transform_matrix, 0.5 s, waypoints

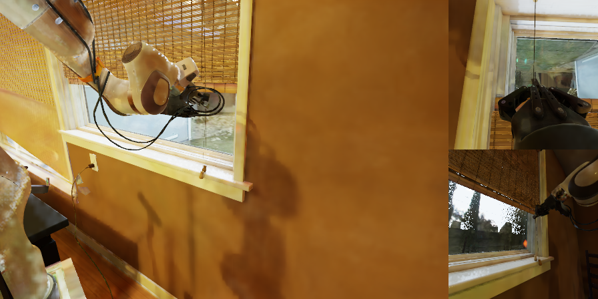R 604 196 278, 86 20 -46, -23 97 0, 4. Camera 64 -460 376, 67 68 -31, 72 -70 2
matrix: -0.446 -0.231 0.865 0.604 -0.108 0.973 0.204 0.196 -0.888 -0.002 -0.459 0.278; gripper: 0.004

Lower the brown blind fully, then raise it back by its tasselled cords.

matrix: -0.544 -0.204 0.814 0.517 0.095 0.949 0.301 0.369 -0.834 0.241 -0.497 0.290; gripper: 0.000
